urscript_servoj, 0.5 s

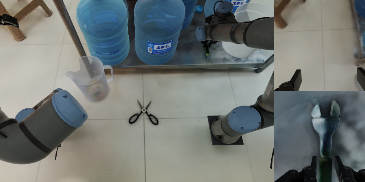R joints -75 -115 -110 -45 90 15, 567 -475 113, 0 0 -100, -1 -100 0, 32. L joints -45 -54 -111 -85 71 41, 372 549 516, 46 0 -89, 0 -100 0, 88. Camera -232 -17 1128, 42 1 -91, -1 -100 -1
servoj([-1.3155, -2.0025, -1.9260, -0.7840, 1.5725, 0.2532]) # right
rq_move(162) # right
servoj([-0.7850, -0.9433, -1.9334, -1.4834, 1.2366, 0.7159]) # left
rq_move(0) # left

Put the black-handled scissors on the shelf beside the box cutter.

servoj([-1.2968, -1.9051, -1.9385, -0.8686, 1.5726, 0.2722]) # right
rq_move(127) # right
